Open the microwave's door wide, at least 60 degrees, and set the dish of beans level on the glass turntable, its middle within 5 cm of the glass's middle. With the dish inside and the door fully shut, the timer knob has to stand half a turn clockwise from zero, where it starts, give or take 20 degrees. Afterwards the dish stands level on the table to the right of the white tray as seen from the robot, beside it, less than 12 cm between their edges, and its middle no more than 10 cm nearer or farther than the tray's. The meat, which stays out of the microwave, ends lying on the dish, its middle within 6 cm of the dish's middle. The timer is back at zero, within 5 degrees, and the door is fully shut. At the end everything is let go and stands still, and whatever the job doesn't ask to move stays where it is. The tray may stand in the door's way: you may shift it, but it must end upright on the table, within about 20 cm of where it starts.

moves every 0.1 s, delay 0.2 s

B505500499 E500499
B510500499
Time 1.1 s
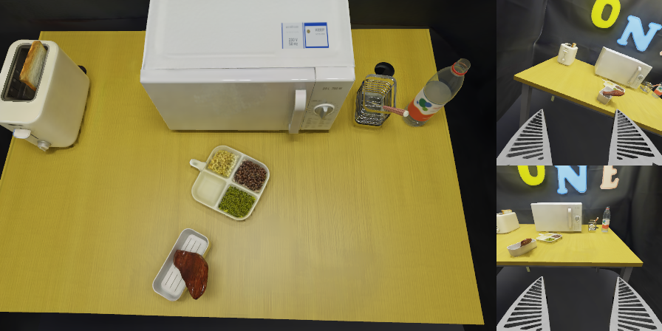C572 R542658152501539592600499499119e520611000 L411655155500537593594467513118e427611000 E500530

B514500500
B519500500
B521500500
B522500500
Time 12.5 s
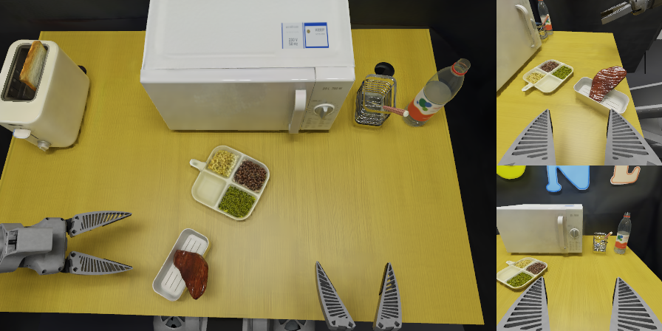C572 R543658252501539592600499499119e521611091 L431673262575566508510501400099e351597174 E500530

L504496509504518506491
L506496509504518505494
L500488515505510503500
L500486517505509503495
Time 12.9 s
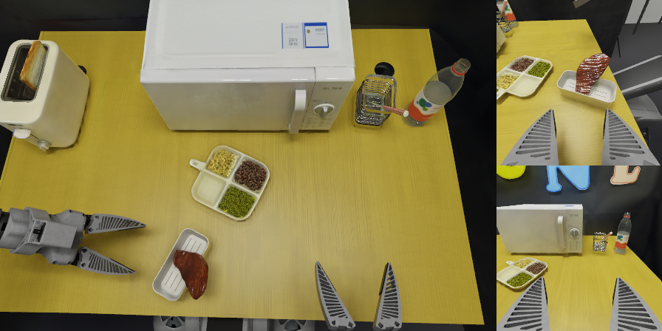C572 R543658252501539592600499499119e521611091 L434679259569572488484499401087e353593190 E500530

L503497505502511503494
L503489512504511503500
L503487514504507501500
L505488513504506501495
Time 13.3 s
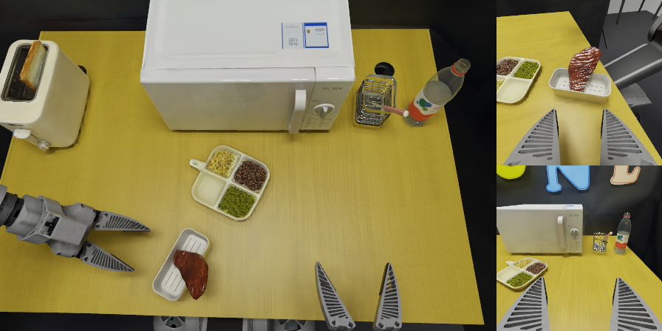C572 R543658252501539592600499499119e521611091 L434680259562575479469498405080e355585202 E500530

L505497504502508502495
L505498504502509502500
L504495508503507502500
L504495506502506501500
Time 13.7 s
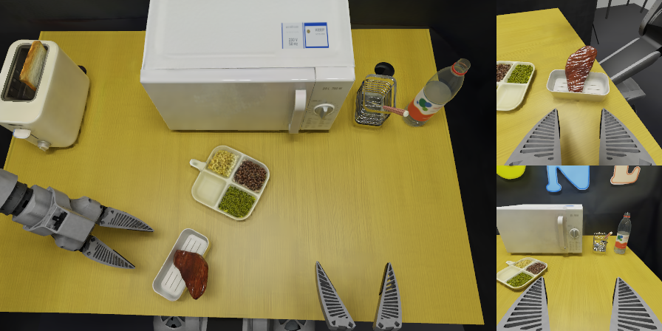C572 R543658252501539592600499499119e521611091 L435679260558577474460499408075e358580209 E500530

L502498503501504501500
L502495505
L502497501
hold
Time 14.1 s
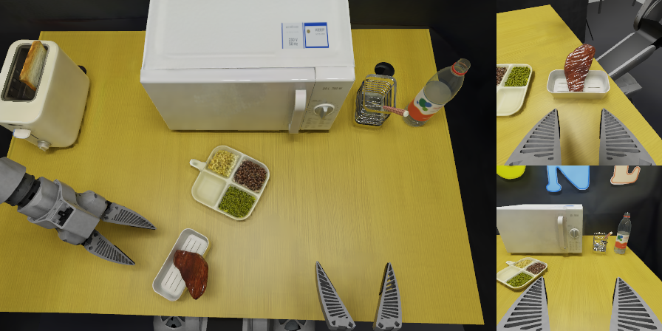C572 R543658252501539592600499499119e521611091 L435679262554579472454499411075e361577214 E500530

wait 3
L508513496
L514526493
L515532491
L514528491
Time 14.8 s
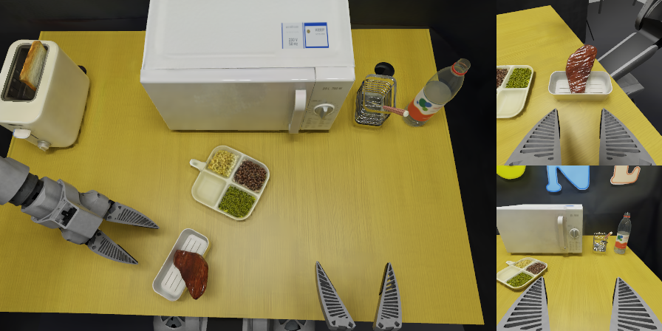C572 R543658252501539592600499499119e521611091 L438681262555579472454500411075e362578215 E500530

L515526491
L512518492e505500507
L509510494e504495507
L510498504
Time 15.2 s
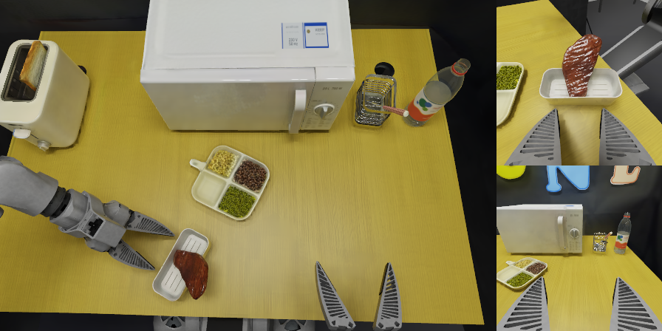C572 R543658252501539592600499499119e521611091 L443692257554579471454499411075e363582217 E500530

L511499501
L513501498
L516501498
L521501497500498500500
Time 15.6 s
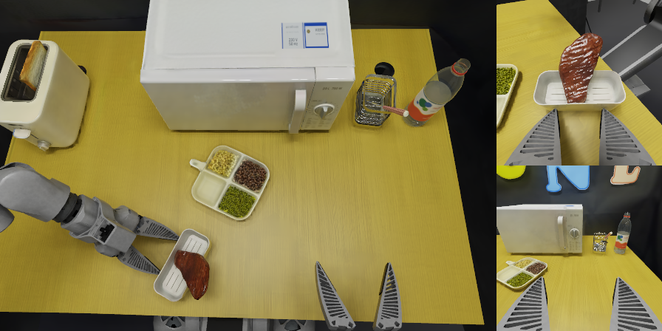C572 R543658252501539592600499499119e521611091 L448693256555579471454500411075e365581218 E500530

L524501496500497500500
L527501495500496500500
L528500495500495500500
L529500494500496500500e504498505
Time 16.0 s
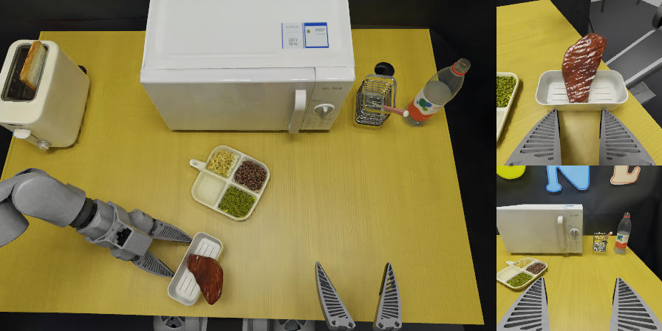C572 R543658252501539592600499499119e521611091 L456693255555579473456500410075e365581219 E500530

L528501494500496500500e505499506
L529499497500496500500
L527500496500496501500
L517500497
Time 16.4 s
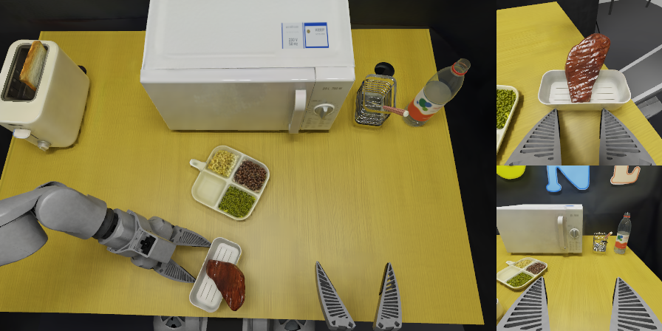C572 R543658252501539592600499499119e521611091 L468693252557578476462500408075e367581221 E500530

L514500498500498500500
L514500499
L514500498500498500500
L510501498
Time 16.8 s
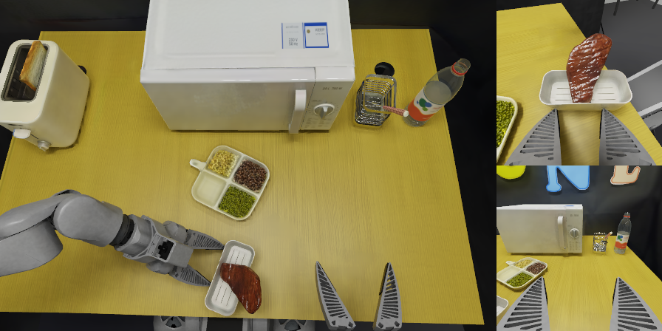C572 R543658252501539592600499499119e521611091 L475693251558579478465500406075e368582223 E500530

L508501499
L507501499
L507500499
L506500499
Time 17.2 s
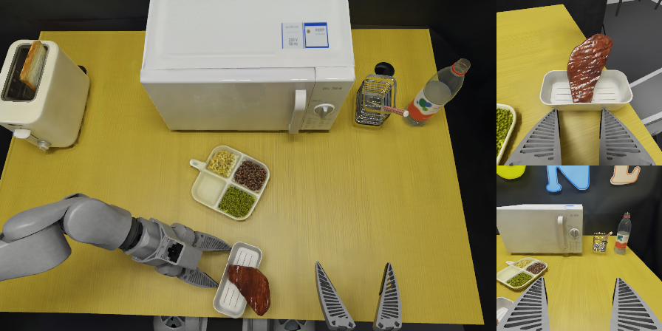C572 R543658252501539592600499499119e521611091 L479693250558579479466500406075e370582224 E500530

L505501500
L505501500e500505499
L505501500e500506499
L501504497
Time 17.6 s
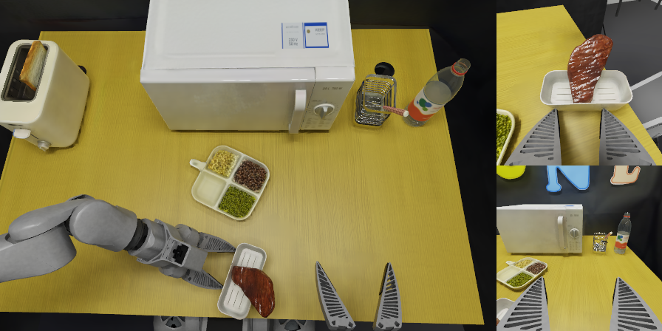C572 R543658252501539592600499499119e521611091 L482692250558579479466500406075e371583225 E500530

L499503499
L499502501
L499502501
L498502501
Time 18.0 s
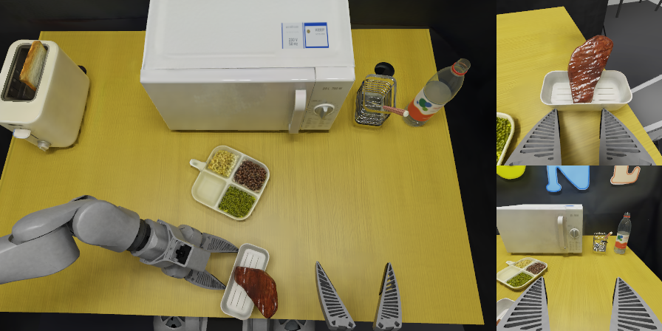C572 R543658252501539592600499499119e521611091 L483693249558578479466500406075e371584225 E500530

hold
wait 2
L496485501
L493471502
L493469505
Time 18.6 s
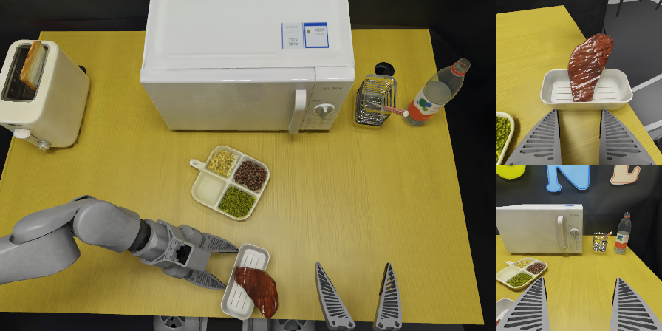C572 R543658252501539592600499499119e521611091 L483692249558579479466500406075e371584224 E500530

L492469505500498499500
L492466505500497499500
L493473505
L491475506501495498500
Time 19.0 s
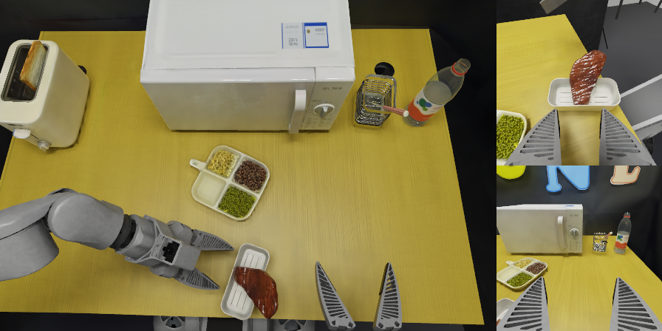C572 R543658252501539592600499499119e521611091 L480681250559578479467500406075e367578221 E500530

L490471506501491497500e481492475
L487473510501487495500
Re506499499 L485482506500485494500
Re506499499 L484483508501483494500
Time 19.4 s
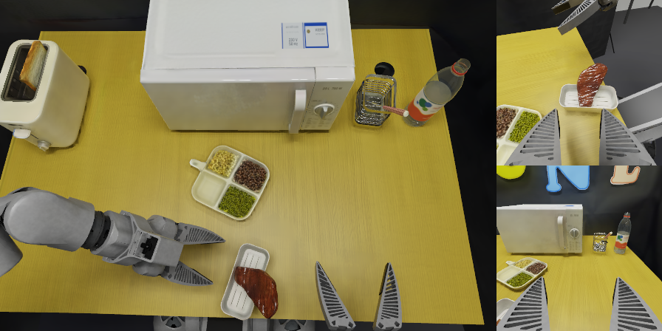C572 R543658252501539592600499499119e521611091 L477669253563577486476503403075e361573214 E500530

L485482509501482493500
R494501506500492500490 L484483509501481493500
R487501512500485500490 L487483511499484495500
R489500511500489500500 L493490507498492498500
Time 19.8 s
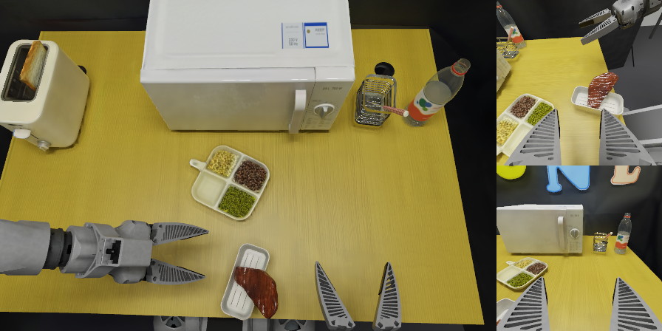C572 R543658252499539592600499501116e523612092 L471661257571570503500505400075e353570200 E500530

R495498506500496500500 L497496504500497500500
R498499502 L498497499503497498500
R492499507500492500490 L493490503504490495500e497529454
R485500513500485500490 L488482507504483492500e495539434
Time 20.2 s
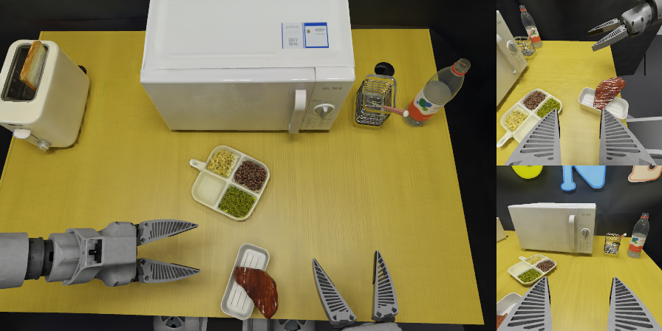C572 R540658255489540591599499512108e530620096 L469659259572569510510504401075e351569193 E500530

R483500517500482500485 L482490496500477489500e492564417
R483499518501481499491e550529533 L475488494498471487500e492580403
R483499519501480499486e551524537 L468479496498465485500e493588391
R483500518500480499490 L456473501498459483500e496590379
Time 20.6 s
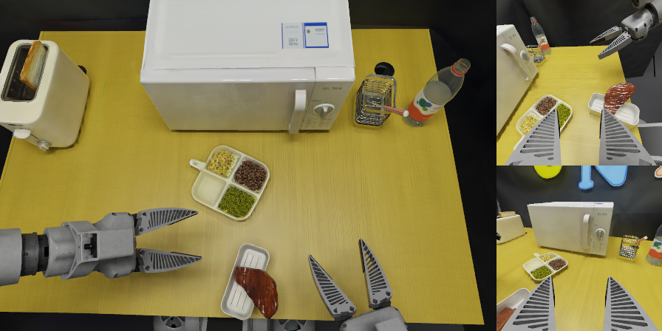C572 R535659259471541587595500532090e541628103 L471654264573566517513510401075e351574190 E500530

R484499519500481499485 L440470507497452482500e499589369
R491498513501489499490 L428479512496454485500e500570376
R498497507501497499500 L419493511494459490500e500547388
R499497502 L422507507492466495500e501528408
